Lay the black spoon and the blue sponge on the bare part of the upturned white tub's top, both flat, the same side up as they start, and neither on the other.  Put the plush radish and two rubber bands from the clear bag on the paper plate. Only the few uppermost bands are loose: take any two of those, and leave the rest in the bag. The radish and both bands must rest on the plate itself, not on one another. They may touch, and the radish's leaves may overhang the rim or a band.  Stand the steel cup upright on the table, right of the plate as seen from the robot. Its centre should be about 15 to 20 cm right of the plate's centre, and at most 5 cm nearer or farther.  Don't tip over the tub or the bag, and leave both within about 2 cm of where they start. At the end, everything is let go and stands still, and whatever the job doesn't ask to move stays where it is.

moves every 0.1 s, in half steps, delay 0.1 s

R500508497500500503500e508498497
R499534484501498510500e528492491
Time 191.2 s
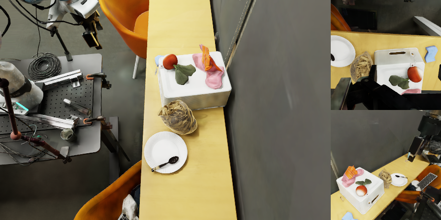C563 R434667416516599505491496600089e308582394

R497572466503494523500e562486483
R490618445504490535500e602480477
R480660421503486548500e641480477
R465692400500484559500e673486486
R443708378494484568500e694498498
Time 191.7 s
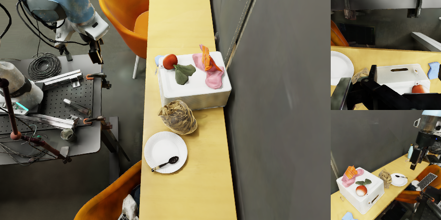C563 R430688406496599509489491599089e322581392

R421710359489484571500e705512515
R405692340483484571500e702528535
R395660325480484568500e692542551
R392622316477486565500e675552562
R395582313475486559500e654558572
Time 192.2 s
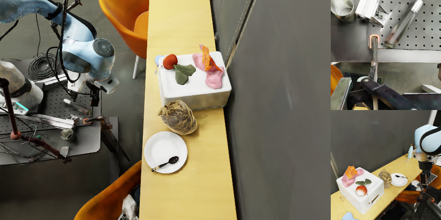C563 R410725379455589501485491599089e352584395

R409546322472488551500e629560578
R435516353475488540500e599554571
R462498397480490528500e567542555
R486488441487492518500e540526537
R500484469492494511500
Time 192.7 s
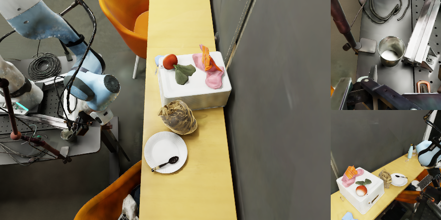C563 R395732355436576488482500598089e369591403

R506482483496496507500
R506482489
R504482490
R504484490
R504486493
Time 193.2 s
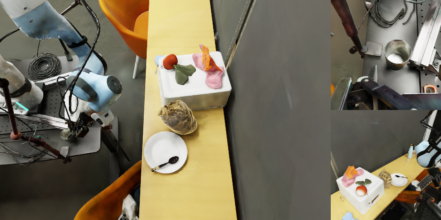C563 R396731353435574486481501598089e371592405

R501492496
hold
hold
hold
hold
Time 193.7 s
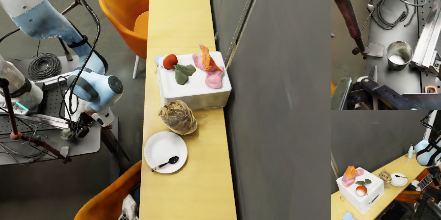C563 R396730352434574486480501598089e372593406

R482520496
R465540490
R449556486
R442568485
R446568489
R455566494503502494500
R462564501504504493500
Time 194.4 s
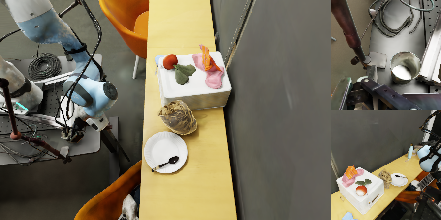C563 R386738349432571484479502598089e375595407

R467562504504504493500
R479550507504504493500
R489538508503504492500
R496528510503504492500
R500522511504504490500
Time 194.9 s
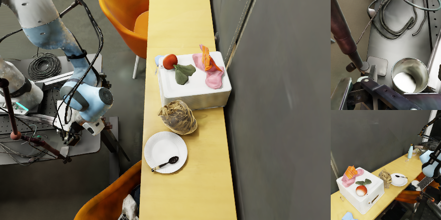C563 R382743348431571483478502598089e379598408

R500522514504504490500
R500520514504504490500
R499516513504504493500
R499510510504502496500
R501504507
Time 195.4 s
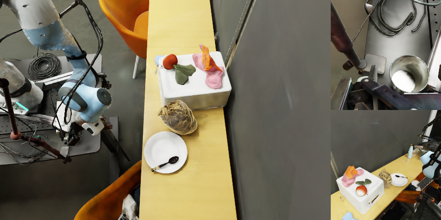C563 R382745349433573485480502598089e379598407

R501500504
R501498504
R501498504
R501498504
hold
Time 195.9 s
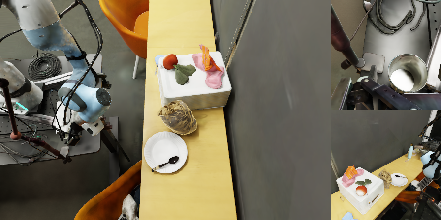C563 R382746349434574486480501598089e379598407

hold
hold
hold
hold
R499498499500500500460
R499498499500500500460
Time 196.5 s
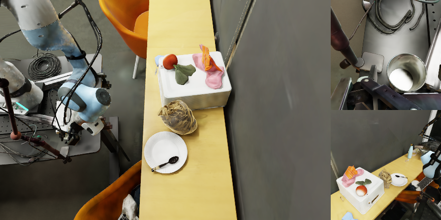C563 R382745349434574486480501598086e379598407

R499498499500500500460
R500498497500500500460
R500498497500500500460
R500498497500500500460
R501498499499500501460
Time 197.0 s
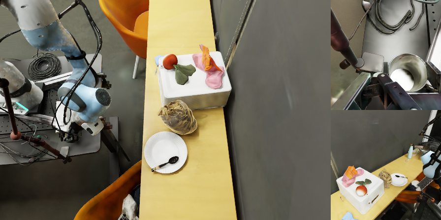C563 R382745349434574486480501598057e378597407

R501500499499500501460
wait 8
R507464499
R511430497
R545408483500490500490
R576400472500480497490
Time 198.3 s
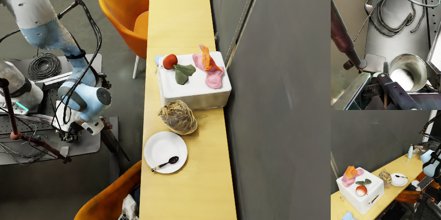C563 R384740348433573484478501598057e377596406

R607426457500468497490
R622452443501460499490
R629476433500452503490
R631490425497448506490
R636508418496446507490
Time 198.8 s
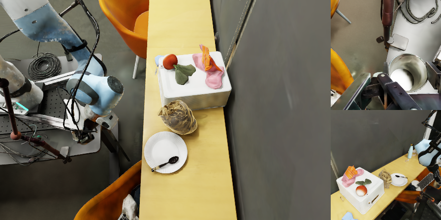C563 R407730340442576471456501590057e375595406

R641520415494446508490
R644536415494444506490
R646546416494444506490
R646556419494444506490
R646560422494444506490
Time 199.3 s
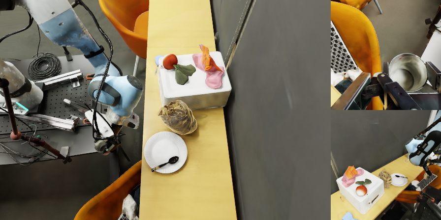C563 R432734328454576453430501571057e387606408

R647564423496444504490
R648566425496444504490
R650566426496444504490
R651566428497444503490
R653566429497444503490
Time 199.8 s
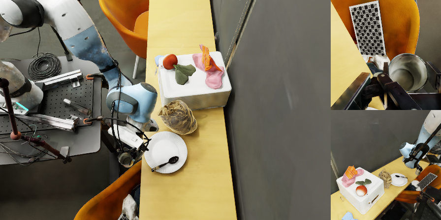C563 R458744316471575440411502545057e398621405

R654566431497444503490
R653570432497448503490
R654576433497450503490
R646590439497450503490
R640602445497450503490
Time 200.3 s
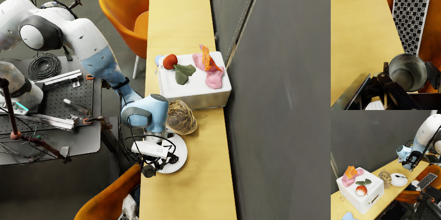C563 R483754305489575434402502518057e406638396

R612620456497462503490
R590632469499474501490
R566620482497482500490
R552606490497488500490
R538586496499490501490
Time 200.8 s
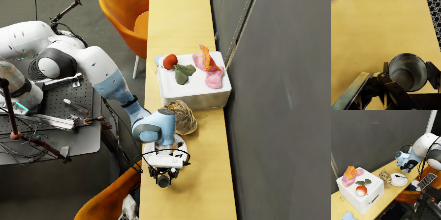C563 R495773299498574433400501504057e409658387

R528570500500494500490
R520548503
R516532504
R511522506
R508518508
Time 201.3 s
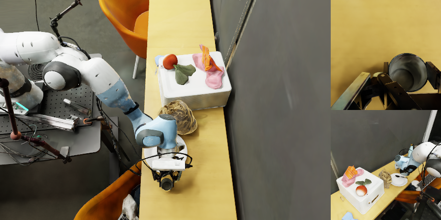C563 R498779298500573432400501501057e409667384

R500514508501500501532
R492510508501500501532
R493510507501500501532
R493508507501500501525
R493508507501500501515
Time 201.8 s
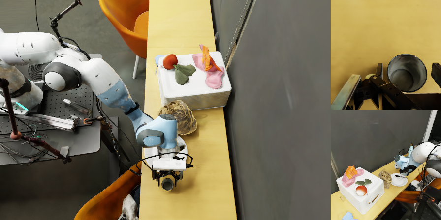C563 R498779298500573432400501501083e409668383

R493508507501500501506
R493508507
R493508507
R493508507
R493508507
R494506506
R496504504
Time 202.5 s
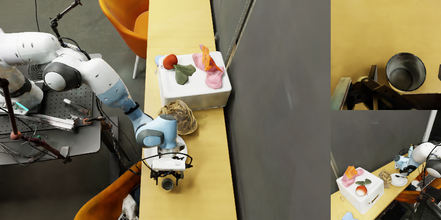C563 R498780299499574433400501502089e409668384

hold
hold
hold
hold
hold
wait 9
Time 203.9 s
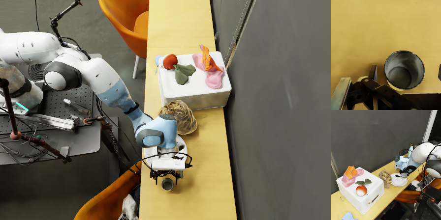C563 R497781299500574433400501502089e409667384

hold
hold
R500474523
R501448547
R499428569
R494416585
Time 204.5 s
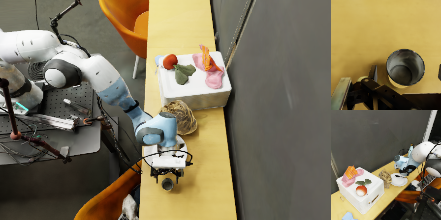C563 R499776303501574432400501500089e409663387

R487434578510518493500
R479454564520536483500
R473476547528552475500
R475490540535562470500
R479498541538568467500
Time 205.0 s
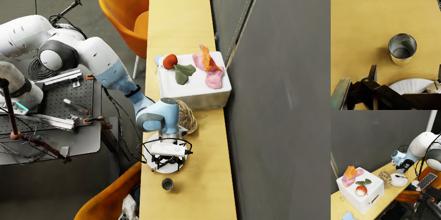C563 R499767314499581441402512518089e409651392

R483502542541570467500
R486504548541570467477
R487506552542570466477
R489508557542570466460
R492510559542570466467
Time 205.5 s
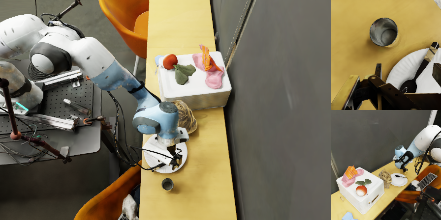C563 R497769321499593464423523560066e408645387

R493512561541568465460
R496514561541566465465
R494508545528548475475
R494500528517530486485
R497496517510516493500
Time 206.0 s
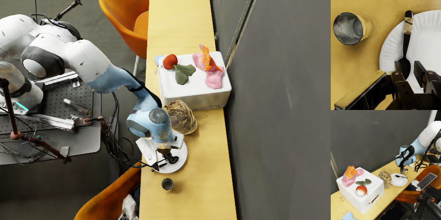C563 R496772329508598482452520586020e406641383

R500494514507510496500
R501494510506506497500
R501496507504506499500
R501496504
hold
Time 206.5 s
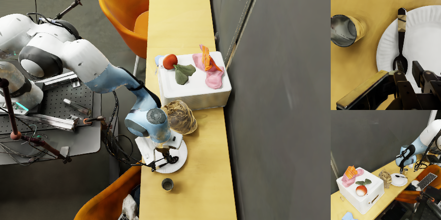C563 R496771331509598484456518588020e406639382

hold
hold
hold
hold
R499532493
